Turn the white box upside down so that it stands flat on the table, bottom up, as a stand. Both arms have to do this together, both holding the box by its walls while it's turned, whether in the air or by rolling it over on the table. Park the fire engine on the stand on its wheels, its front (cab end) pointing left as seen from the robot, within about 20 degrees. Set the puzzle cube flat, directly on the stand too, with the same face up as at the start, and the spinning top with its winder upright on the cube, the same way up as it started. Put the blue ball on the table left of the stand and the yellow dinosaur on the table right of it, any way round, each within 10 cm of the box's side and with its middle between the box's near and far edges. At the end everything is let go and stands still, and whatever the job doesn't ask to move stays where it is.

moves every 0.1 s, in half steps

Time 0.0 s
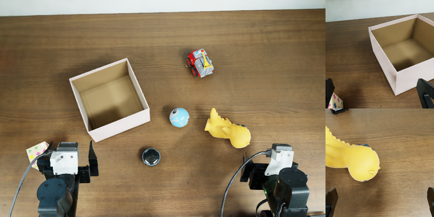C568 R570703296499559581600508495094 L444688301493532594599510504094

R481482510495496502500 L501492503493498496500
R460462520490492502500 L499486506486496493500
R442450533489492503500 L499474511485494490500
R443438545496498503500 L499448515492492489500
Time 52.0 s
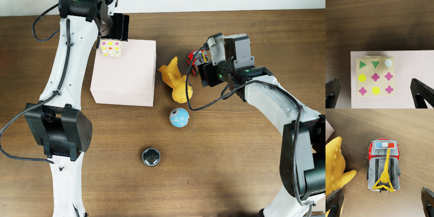C568 R539701366473575560592501540082 L465677379503590544600500493080

R488544541500508500500 L523504474
R487552538496508498500 L524500472
R484570544492506498500 L536492462499500497500
R480564555496504498500 L544494455499500497500
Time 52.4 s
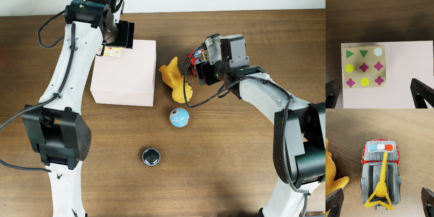C568 R538708371475576560593501538082 L469680374504591542600499491080

R477548558 L553502442496500498500
R480544542 L558504436
R482528527 L541500456
R483516520 L537500456498496499500
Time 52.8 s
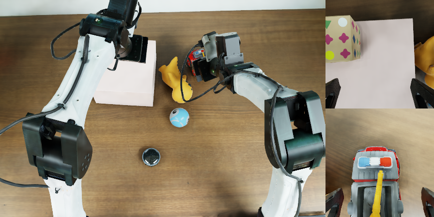C568 R537713376475576560593501537082 L478681364506591540599498489080

R484512517 L539504451498496499500
R484512514 L530504459
R484514514 L541502456498496499505
R485514512 L543504452498496499505
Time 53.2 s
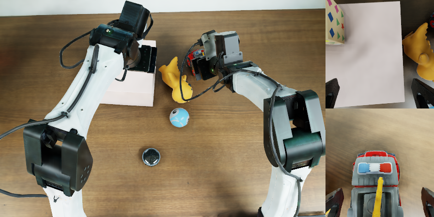C568 R536713377475576560593501537082 L484683357506592538599498488083

R487514507 L535504459
R494508503 L541504456500496500500
R498502504 L541506452499496502500
R498498504 L533506459
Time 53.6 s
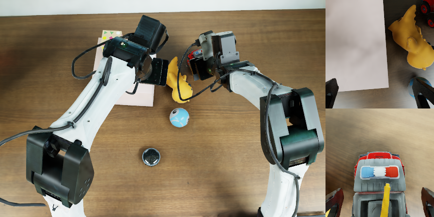C568 R535715378476576560593501537082 L491685348507593536599498487084

R499498502500502500460 L537506459
R500500500500500500460 L538510452500496500500
R499502497500500500463 L532506460
R501502498500500500474 L537510459499496502505
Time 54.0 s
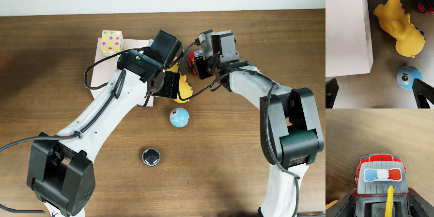C568 R535714378476576561593501536051 L498687341507594534599498485086

R502502496500500500474 L539514455499496502505
R501502498500500500474 L531514462
R502492496 L535518459
R502482496 L536522458502494501500
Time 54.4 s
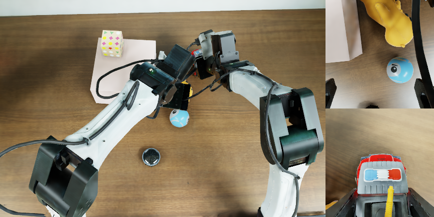C568 R535714378476576561593501536051 L504691334506594533599499484089

R501480498 L528518463
R501458498 L528524467499496502500
R501440498 L523526474
R500426500 L524528472
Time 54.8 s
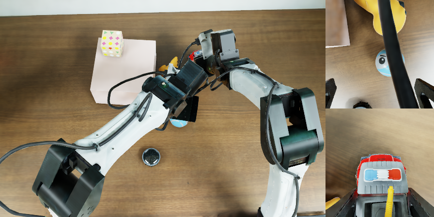C568 R535714377477578557593501536051 L509695328506594533599499484089

R498426504506500501490 L517520477
R497416510512500504490 L512518486
R496408512513500505490 L509520491501496503500
R496404512513500505490 L510522489
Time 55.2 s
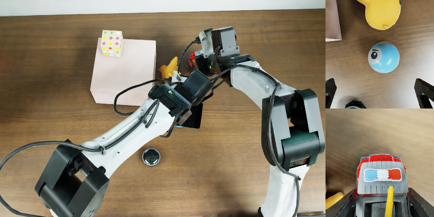C568 R536712376477580556593501536051 L512698325507594533599499484089

R496406512513500505490 L510522489
R496410512513500505490 L507524490
R495416509513500505490 L506526492499496506500
R496416507513500505490 L506526492499498506500
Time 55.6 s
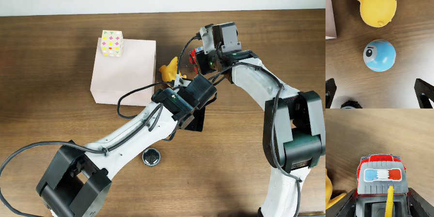C568 R535708377477580556593501536051 L514699324507594533599498484089

R496416507512498504490 L506530492497498505500
R496420507513498505490 L504530493497498505500
R497424510514498503490 L500528496496496507500
R498430508514500503490 L499526497496496507500
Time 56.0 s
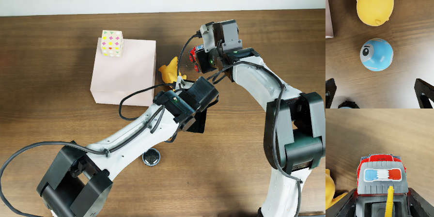C568 R535706377477580556593501536051 L515699323507594534599498484089

R498434508514500503490 L499524497496498507500
R496434507512498504490 L499524497496498507500
R497434505512498504490 L498524499496498507500
R497440505512498504490 L498520499497498505500
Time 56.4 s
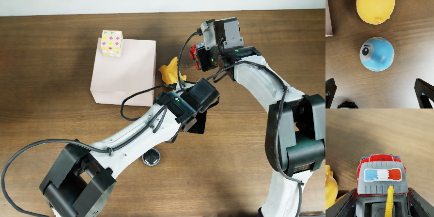C568 R535701378477578558593501536051 L515702323506594533599500484089

R499458506510500503490 L498512499
R499486502
R500506500
R501512498
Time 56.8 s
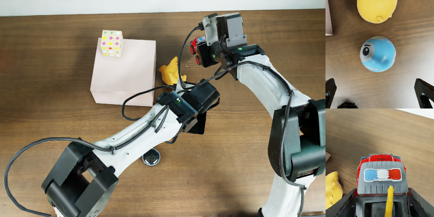C568 R535696378476575561593501536051 L514702323505594533599500485089

R501512498
R501512498
R501512498
R501512498
R501512498
R501512498
R501512498
R501512498
R501512498
R501510498
R502512496
R501512498
R501512498
R502510496
R501510498
R501508498
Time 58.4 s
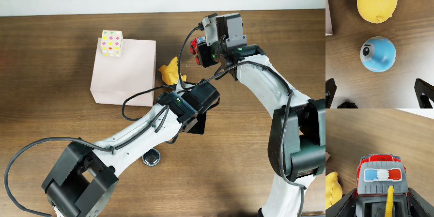C568 R535696378476575561593501536051 L514702323505594533599500485089

R501506498
hold
hold
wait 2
L502528510
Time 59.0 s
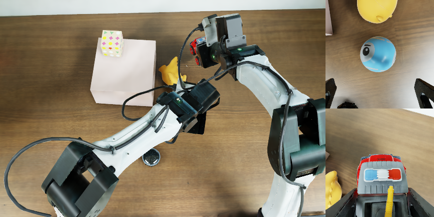C568 R535697378476576561593501536051 L515703323505594533599500485089

L505556521
L502560522
L499568520
L500566530
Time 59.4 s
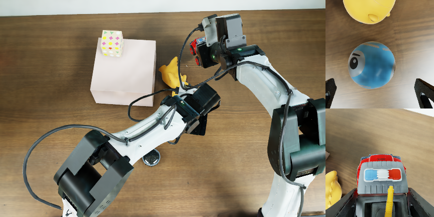C568 R535697378476576561593501536051 L517713325505594533599500485089

L496558529
L489548521
L491524513
L496508512
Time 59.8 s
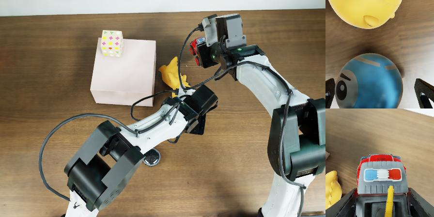C568 R535697378476576561593501536051 L517720328504595532599501485089

L495502509
L495502509
L495500509
L495500509
L495500506500500500460
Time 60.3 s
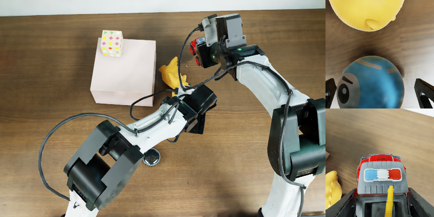C568 R535697378476576561593501536051 L516720328504594533599501485079

L495500504500500500460
L499500502500500500462
L500500500500500500478
L500488500500500500480
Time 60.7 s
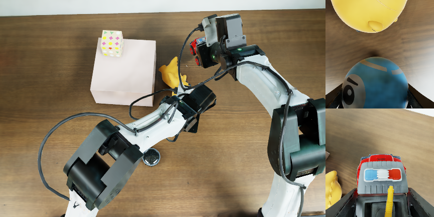C568 R535697378476576561593501536051 L516720329504594532599501484051

L500478500500500500480
L502450501500500500480
L504420505
L511390513505500494490
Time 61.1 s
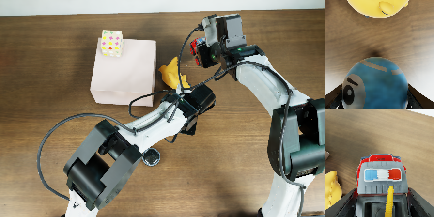C568 R535697378476576561593501536051 L513719326499596526599506484051

L522366523513500489490
L525380526516500486490
L523406525517500484490
L516436517513500489490
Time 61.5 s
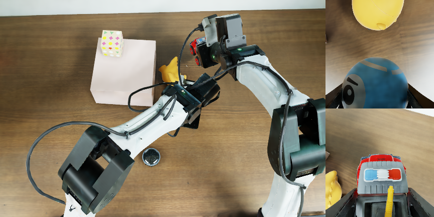C568 R535697378476576561593501536051 L515709327500596528599504484051

L513448514509500491490
L513448514509498491490
L513448514510498489490
L511452513509498491490
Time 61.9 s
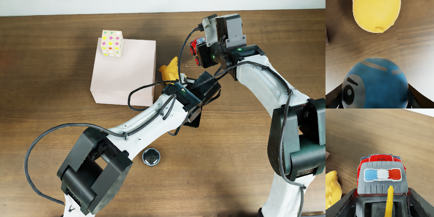C568 R535697378476576561593501536051 L515706328502595530599503484051

L507464508508498493490
L504482505
hold
hold
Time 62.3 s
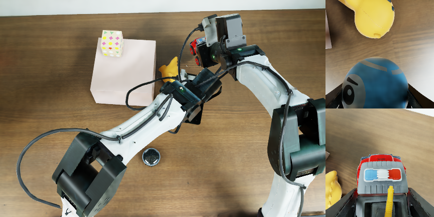C568 R535697378476576561593501536051 L516702329504595532599501484051

L500504500
L500504500
hold
L500504500
L500504500
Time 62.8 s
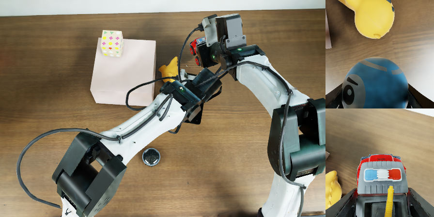C568 R535697378476576561593501536051 L516702329505594533599501485051

L500504500
L498504499
L498504499
L499504497
L499504497
L499504497
L498504499
L498504499
L499504497
L478486507496506500490
L455468517494510499490
L458466516494510499490
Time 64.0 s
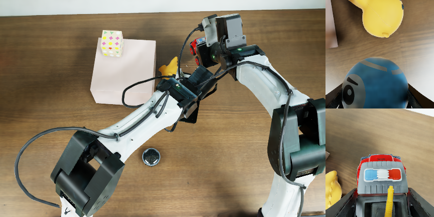C568 R535697378476576561593501536051 L512702330502595530599502485051

R490490497498492499490 L456448524499512493490
R481480493499486497490 L458438525500516491490
R471466494499480497490 L447428529499520488490
R469456504504482500490 L462440525501518489490
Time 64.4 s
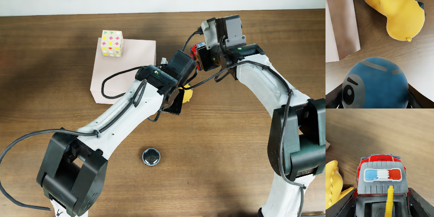C568 R535698375476579556592501539051 L502697334504596527598501482051

R456440506508474502490 L461446527501520489490
R445436501506468501490 L455454526501522489490
R437430496506462501490 L439452531501522489490
R443438502510468503490 L454454523503520490490
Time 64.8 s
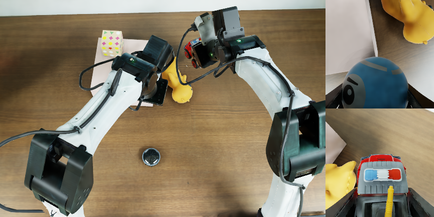C568 R530692374470580552587500550051 L492693339508596525597498477051

R440446498508468502490 L458458525504522488490
R440452489504466502490 L452464527505522487490
R431448489505462503490 L436468532505522487490
R441458496507468504490 L453468525506520489490
